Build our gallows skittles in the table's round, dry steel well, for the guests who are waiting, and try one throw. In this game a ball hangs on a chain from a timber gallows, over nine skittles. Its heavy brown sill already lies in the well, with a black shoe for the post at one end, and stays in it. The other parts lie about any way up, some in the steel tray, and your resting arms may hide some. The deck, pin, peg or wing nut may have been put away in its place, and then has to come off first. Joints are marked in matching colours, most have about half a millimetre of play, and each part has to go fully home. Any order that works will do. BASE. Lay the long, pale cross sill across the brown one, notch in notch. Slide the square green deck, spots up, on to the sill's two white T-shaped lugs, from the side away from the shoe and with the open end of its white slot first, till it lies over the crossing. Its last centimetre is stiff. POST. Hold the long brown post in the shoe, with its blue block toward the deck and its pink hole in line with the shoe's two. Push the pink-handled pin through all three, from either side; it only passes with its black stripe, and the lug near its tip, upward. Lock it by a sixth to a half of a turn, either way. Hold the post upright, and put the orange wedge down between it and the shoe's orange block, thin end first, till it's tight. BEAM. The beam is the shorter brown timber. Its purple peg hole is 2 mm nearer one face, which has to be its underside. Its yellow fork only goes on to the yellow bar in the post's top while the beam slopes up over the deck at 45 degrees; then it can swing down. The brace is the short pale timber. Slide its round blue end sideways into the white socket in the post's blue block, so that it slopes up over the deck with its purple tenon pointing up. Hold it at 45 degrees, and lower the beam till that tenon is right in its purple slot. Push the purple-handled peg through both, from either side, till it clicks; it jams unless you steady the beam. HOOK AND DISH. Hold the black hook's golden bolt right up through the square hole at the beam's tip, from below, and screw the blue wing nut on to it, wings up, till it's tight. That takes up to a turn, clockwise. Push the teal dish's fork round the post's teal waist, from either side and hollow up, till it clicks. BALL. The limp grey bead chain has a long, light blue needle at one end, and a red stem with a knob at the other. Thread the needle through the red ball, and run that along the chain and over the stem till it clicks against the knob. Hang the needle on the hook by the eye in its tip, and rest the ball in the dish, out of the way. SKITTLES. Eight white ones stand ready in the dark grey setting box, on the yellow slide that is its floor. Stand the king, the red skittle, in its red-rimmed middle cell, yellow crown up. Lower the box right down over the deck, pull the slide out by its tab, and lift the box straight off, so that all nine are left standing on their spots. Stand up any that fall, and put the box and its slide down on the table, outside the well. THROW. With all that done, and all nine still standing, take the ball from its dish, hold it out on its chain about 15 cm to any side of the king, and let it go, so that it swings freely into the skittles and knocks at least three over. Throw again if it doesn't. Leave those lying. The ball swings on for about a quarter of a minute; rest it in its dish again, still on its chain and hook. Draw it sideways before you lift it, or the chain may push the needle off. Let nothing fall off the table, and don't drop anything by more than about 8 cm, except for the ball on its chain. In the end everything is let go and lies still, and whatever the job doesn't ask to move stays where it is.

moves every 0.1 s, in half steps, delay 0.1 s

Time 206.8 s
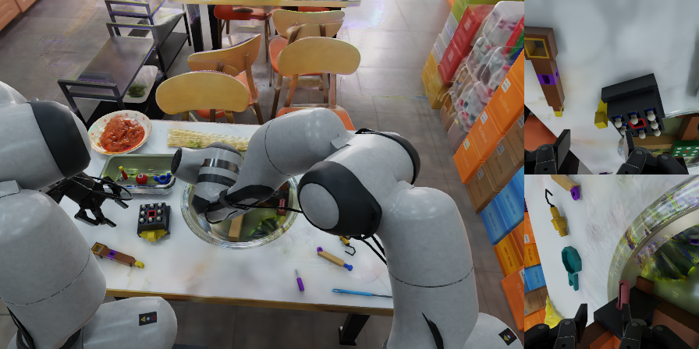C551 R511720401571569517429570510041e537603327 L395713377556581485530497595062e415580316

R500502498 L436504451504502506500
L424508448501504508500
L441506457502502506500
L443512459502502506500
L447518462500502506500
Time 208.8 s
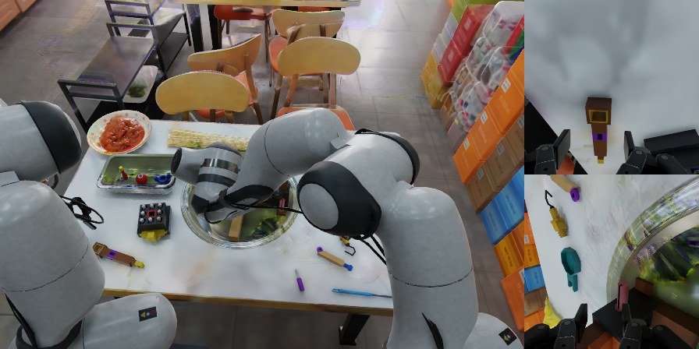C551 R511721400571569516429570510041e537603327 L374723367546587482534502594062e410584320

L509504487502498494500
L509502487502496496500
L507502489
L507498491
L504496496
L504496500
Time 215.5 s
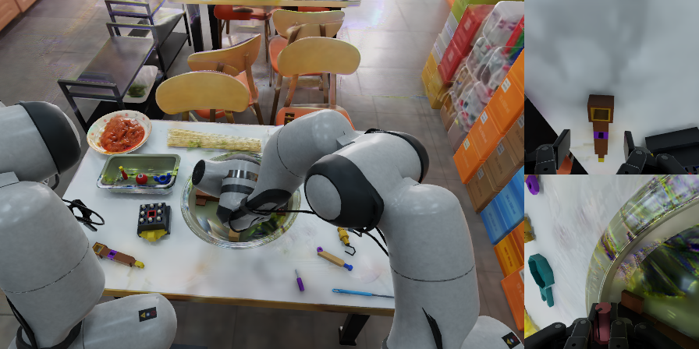C551 R517736402559579520419557513016e544603329 L375723365547586483533500595062e410583320

R494494500510498555490
R494494500508500553490
R494492500508500553490
R494492500508500551490
R494492500510500551490
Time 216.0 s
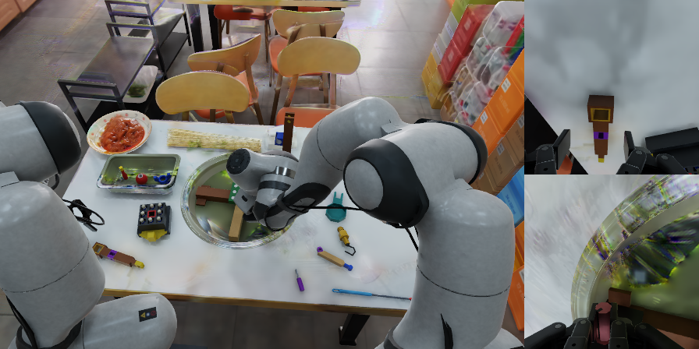C551 R516736402528593524404525514016e556593325 L375723365547587483533500595062e410583320

R494492500510500551490
R494492500510502551490
R496492500508502549490
R496492500508502549490
R496492500508502549490
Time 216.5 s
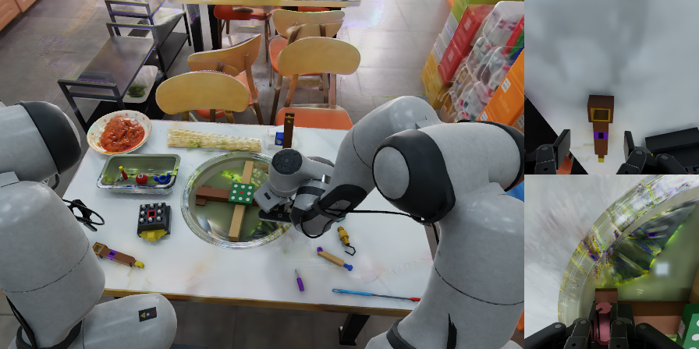C551 R515736402495596528402490515016e565591324 L375723365547587483533500595062e410583320

R496492500508502549490
R496492500508502549490
R496490500508502549490
R498490500508500549490
R498492500508500547490
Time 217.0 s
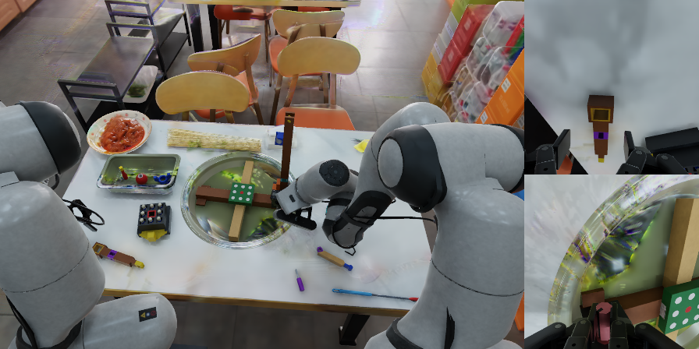C551 R514736402463587533411457514016e570596329 L375723365547587483533500595062e410583320

R498492500508500547490
R500492502510500549490e601564546
R502494506509500535490e596548534
R504494506508500523490e583534521
R504494506505500510490
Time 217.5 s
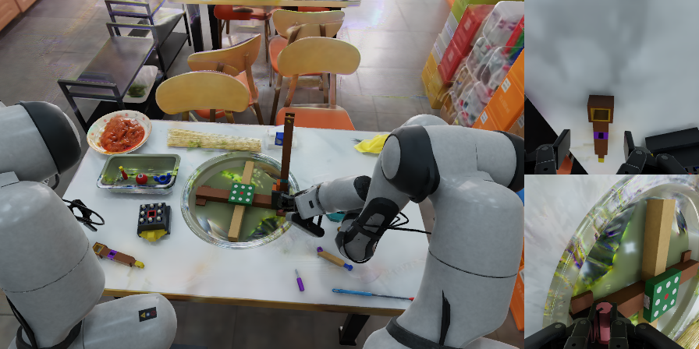C551 R514735401443574535425435513016e576603336 L375723365547587483533500595062e410583320

R504496506506500502490
R506496506
R506496506
R506496506
R506496506
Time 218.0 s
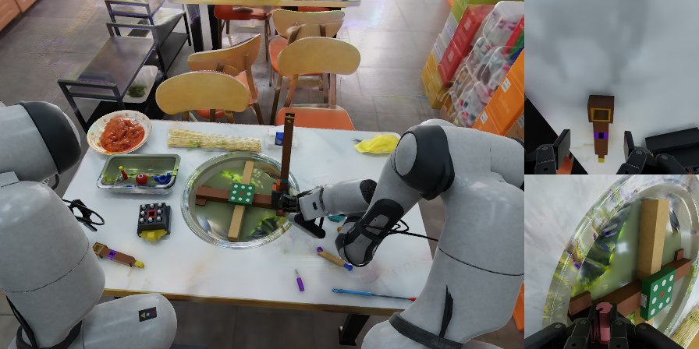C551 R514735401441572536426434513016e581605337 L375723365547587483533500595062e410583320

R506496506
R506494506
R504494506
R504494506
R504494506
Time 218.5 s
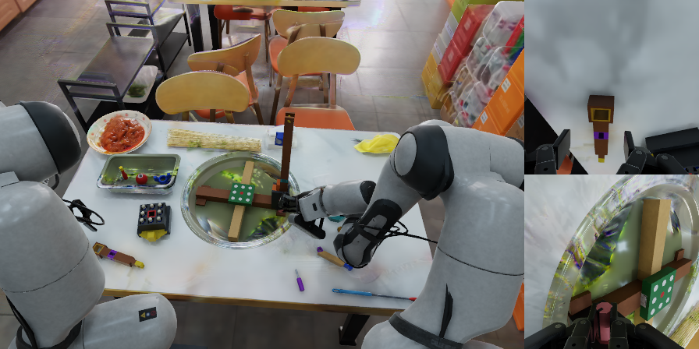C551 R514735401441572536426434512016e581605337 L375723365547587483533500595062e411583319

R504494506500500500514 L504500498505500512500
R504496506500500500512 L506500496510500529500
R514484499500500500512 L510498497515500541500
R525476492e546480476 L527490494520500546500
R532476478e561476469 L535482493518500531500
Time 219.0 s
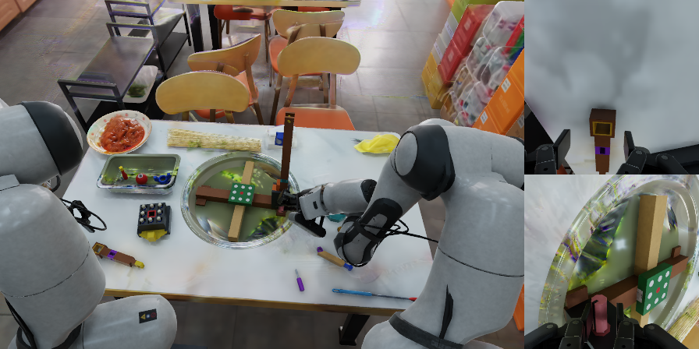C551 R515732403442571538426434511028e583603335 L372726366531594485534504594062e413581316

R535474467 L533478489515500515500
R537476463 L523482488510500505500
R535478463494498498500 L511488489508498503500
R527486466486514499500e543472459 L505494490
R516492469476528502500e525468460 L505496490
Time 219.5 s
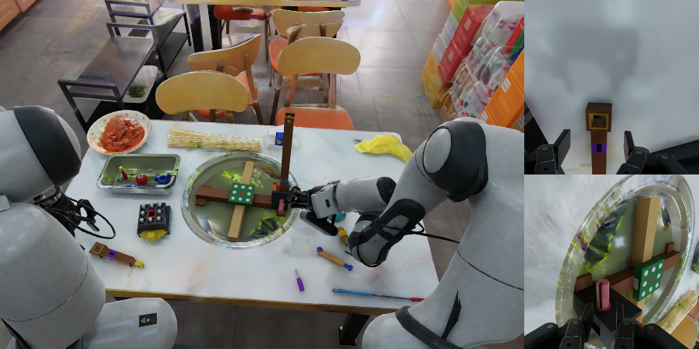C551 R522725400442571539426433511028e589598329 L375724366525596490534501594062e417577309

R510494469471540506500 L507494492
R510496469469546508500 L506492494
R510496471467550507500 L506492498
R506494472467552507500 L504494502
R506492476469552510500
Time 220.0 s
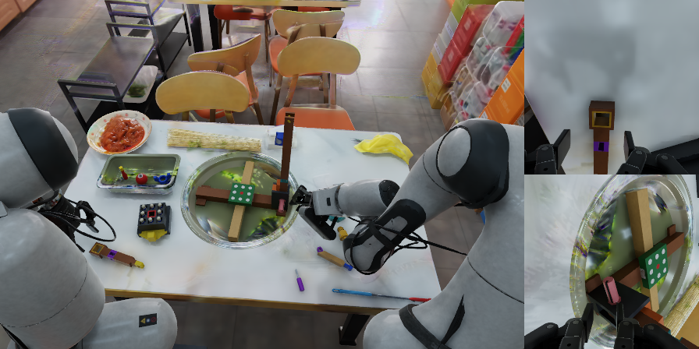C551 R525722396449575543436434539028e588591322 L376723364525597492533499594062e417576306

R506492476469552510500e471462460
R506492476471552510500e473466460 L498504502
R506494476471552510500 L496504500
R508494477471552512500 L496504500
R508494479473552514500 L496504500
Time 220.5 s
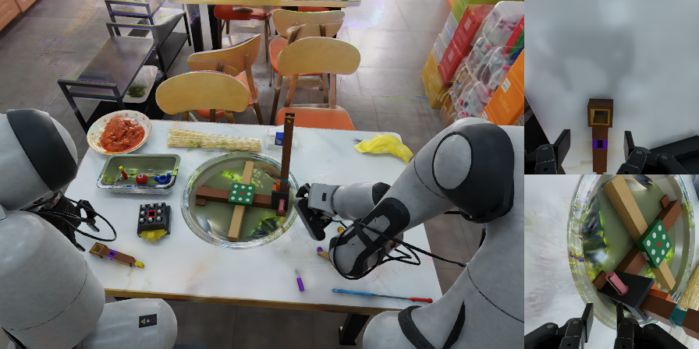C551 R528720392460579547459439568028e581584314 L376723365525597492533499594062e417576306

R510492481473554514500 L498504500
R508492481475554514500 L498504500
R503492482475554514500 L498504502
R501492482477552514500 L498504502
R497492482477552516500 L498504502
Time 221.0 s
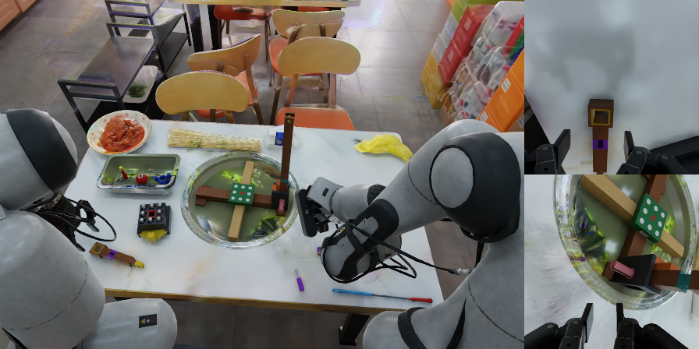C551 R532718388470582548488447584028e576579307 L376723365525597492533499594062e417576306

R497492482479554516500 L498504502
R497492484479554516500 L498504502
R495492484479554516500 L498504502
R493492483479552516500 L498502502
R493490485481554517500
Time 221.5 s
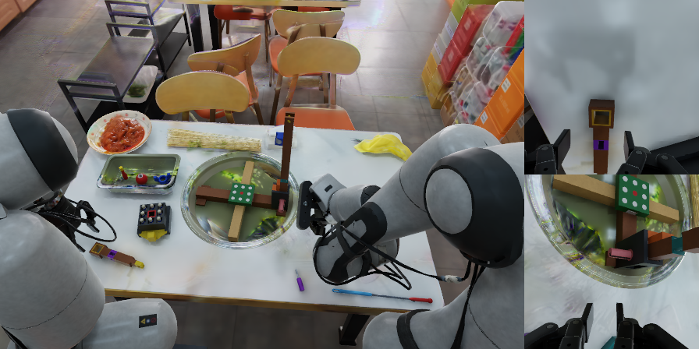C551 R535717385477585548518455588028e571576300 L376723364525597492533500594062e417576306

R493490485482554519500 L498500504
R493490485482554519500 L498498504
R491492483482554519513
R495494486482554519513
R495492488485554517513
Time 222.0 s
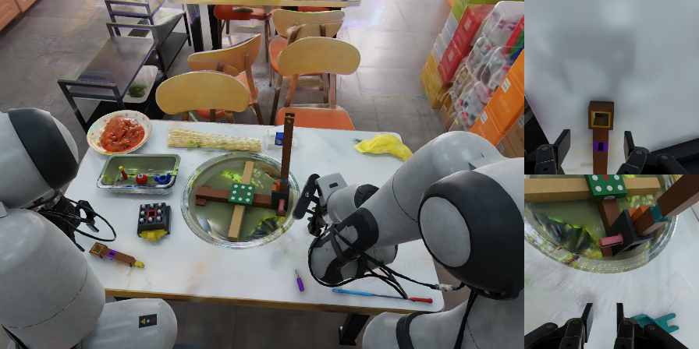C551 R538716382485587546553468578041e566574292 L375723365524597492533500594062e417576306

R495492488485554517500
R489494491489538513500
R485494491489536513500
R487496491489540515500
R486498495489534513500
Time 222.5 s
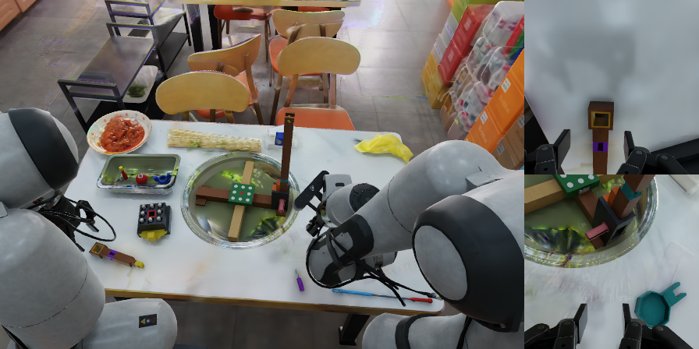C551 R540715379490589545572475565041e563573286 L375723365524597492533500594062e417576306

R488496495489536513500
R491496493489540515500
R488496495489534513500
R484498497491522509500
R480498498494512506500
